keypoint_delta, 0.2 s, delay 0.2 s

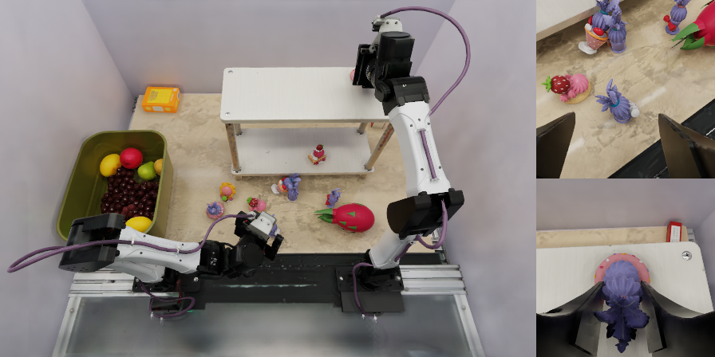R 272 567 652, 3 41 91, 100 -1 -3, 39. L 0 835 295, 50 34 80, 84 2 -54, 86. Camera 954, 1 87 49, 100 -1 0

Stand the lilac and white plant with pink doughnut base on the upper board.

R500499499536499498459500501 L500500500505500496498500502
